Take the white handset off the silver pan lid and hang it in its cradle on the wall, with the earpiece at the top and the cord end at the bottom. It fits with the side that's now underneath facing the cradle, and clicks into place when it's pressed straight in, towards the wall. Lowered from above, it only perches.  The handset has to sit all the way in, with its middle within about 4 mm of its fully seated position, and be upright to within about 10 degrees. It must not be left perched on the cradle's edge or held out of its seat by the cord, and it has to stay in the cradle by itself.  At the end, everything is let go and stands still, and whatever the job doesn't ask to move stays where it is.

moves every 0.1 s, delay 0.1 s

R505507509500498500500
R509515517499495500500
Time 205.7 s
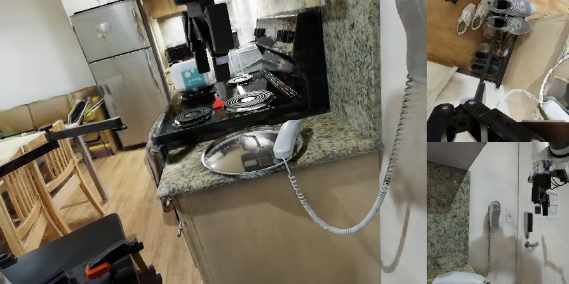C523 R491523365493600505466493594088e398417305

R518526532499491500500
R526534544498488500500
R534541555497484500500
R540545561496482500500
R544547564496481500500
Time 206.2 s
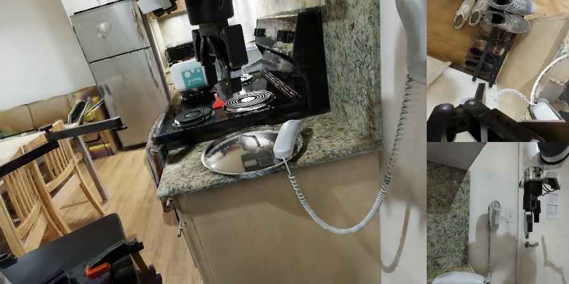C523 R494530374493600503458494590088e406418310

R546548566496481500500
R547546567496480500500
R548544569496479500500
R549542570496479500500
R548540571496478500500
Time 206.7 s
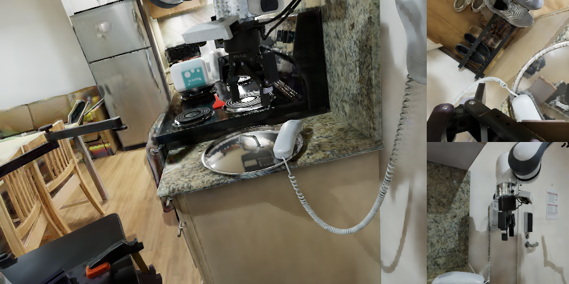C523 R507548399493600497436498577088e431428330

R548538571495478501500
R547535570494477501500
R545530567494479501500
R543526562495480501500
R538521553496483501500
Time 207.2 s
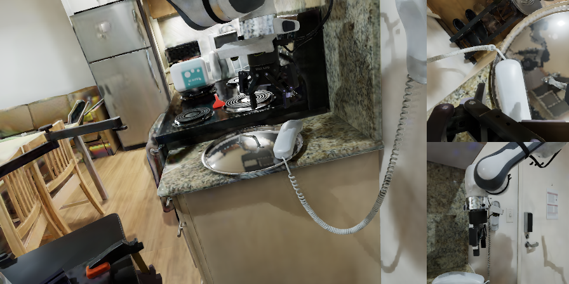C523 R519560421495600492420501560088e447445346

R534516545496485501500
R527511533497489500500
R522506524497492500500
R516503514498495500500
R511499508498496500500
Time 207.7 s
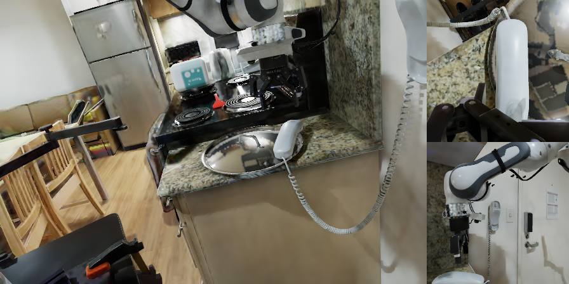C523 R528567436496599488411502546088e454466358

R508498503498497500500
R506497501
R504496501
R503497500
R502498501
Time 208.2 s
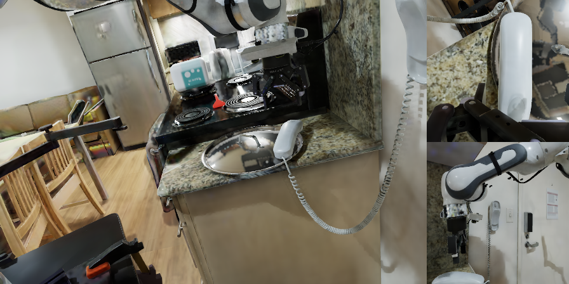C523 R530567438496599487410502544088e455470359

hold
hold
hold
hold
hold
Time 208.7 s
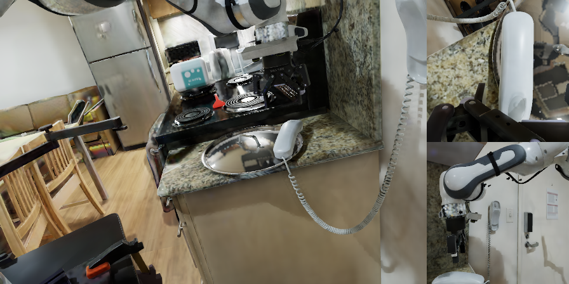C523 R530567438496599486410503543088e455472360

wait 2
R498507496499501500500
R497516493497501500500
R497528491496501501500
R496536491495501501500
R498535493496501500500
R500531496497502499500
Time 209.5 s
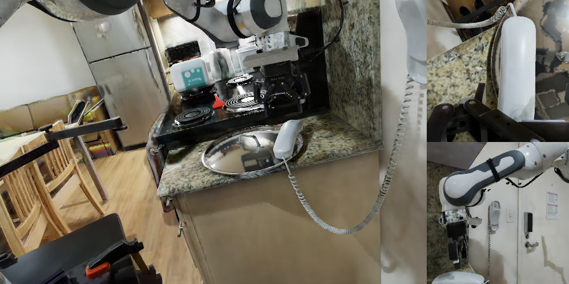C523 R529574436494598483409502542088e456475360

R503524499498502498500
R504519501499502498500
R505515503500502497500
R505513503500502497500
R506512503500502497500
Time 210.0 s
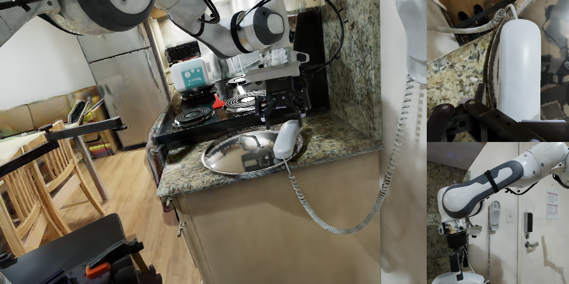C523 R528582434493598480409502542088e457480362

R506512503500502497500
R506511503501502497500
R506510503501502497500
R506509504501502497500
R506507504501502497500
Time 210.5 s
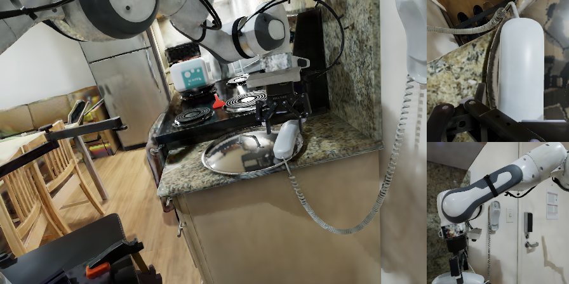C523 R528586434493597479409502542088e457482362

R506505504501502497500
R506504504501502497460
R505503504501502497460
R505503503501502497460
R505503503501502497460
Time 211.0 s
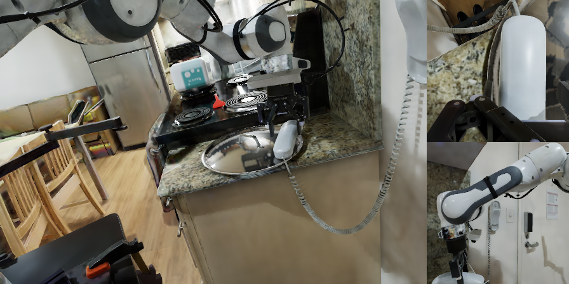C523 R528587434493598479409502542069e457484362

R504503503501502497460
R502502503501502498460
R502502502501502498460
R501502502501501499460
R500502501501501499460
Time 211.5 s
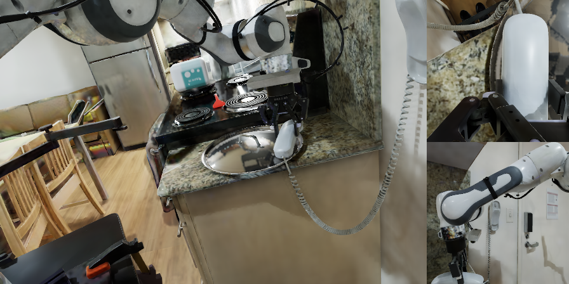C523 R529587435495598479410504543053e457484363

R500502500
R500502500
R499503500
R499503499
R499503499
R498503499
R498503499
R498503499
R498503499
R498503499
R498503499
R498503499
R499492498500501499490
R499481498499503498490
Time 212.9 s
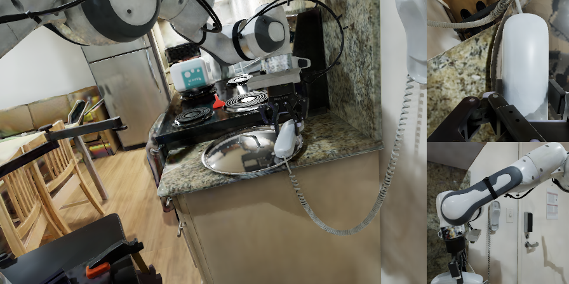C523 R530587435495598480410505544053e457484363

R500463493497508492490
R500447488494512486490
R500435481493516480490
R498431474492518476490
R496436467493519473490
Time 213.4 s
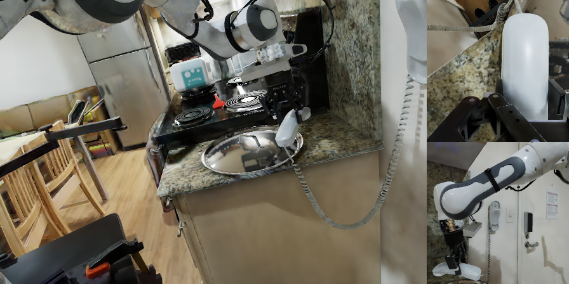C523 R534577436509597477419520555053e453476364

R495442461494519472490
R495450457497518470490
R495454455499517470490
R495458454501515469490
R495460454503514469490
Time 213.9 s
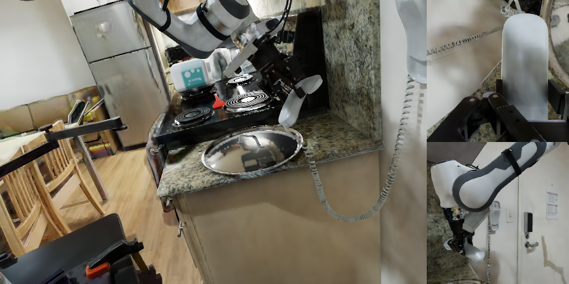C523 R538559429540586469448550570053e440457364

R495462454506511469490
R495463455509510469490
R495465454511507469490
R496466454513506470490
R497467455515503471490
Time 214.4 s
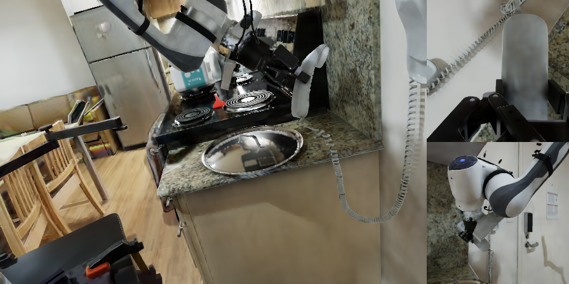C523 R542548419568567469480558579053e429446361

R498468455517502472490
R499469455520499473490
R500469456521497474490
R502470456524495476490
R503469457525493477490
